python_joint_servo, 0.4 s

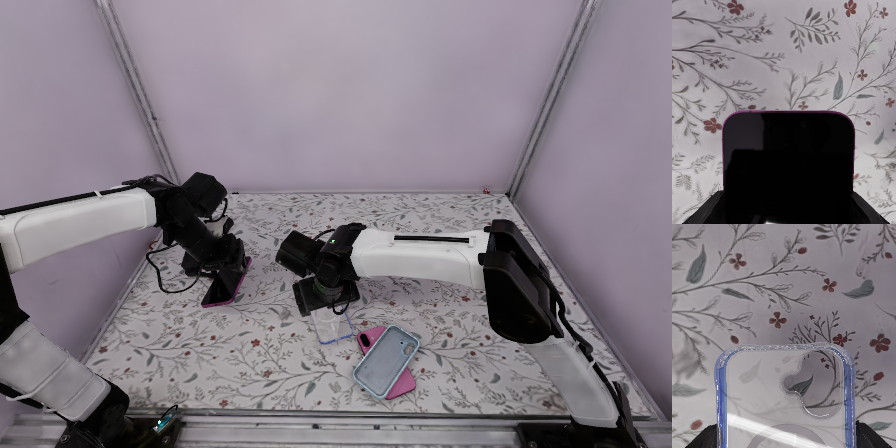R joints 65 132 113 -54 16 43, 258 49 64, 38 13 -92, 33 -94 0, 75. L joints -22 88 67 -54 7 -25, 291 256 121, 20 -21 -96, 0 -98 22, 72. Camera -175 4 651, 76 2 -65, 2 -100 -2
right.servo_j([1.137, 2.308, 1.967, -0.940, 0.274, 0.754])
right.gripper.move(0.075)
left.servo_j([-0.391, 1.540, 1.174, -0.941, 0.122, -0.438])
left.gripper.move(0.072)

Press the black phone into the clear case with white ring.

right.servo_j([1.309, 2.460, 2.146, -1.003, 0.338, 0.887])
right.gripper.move(0.034)
left.gripper.move(0.030)
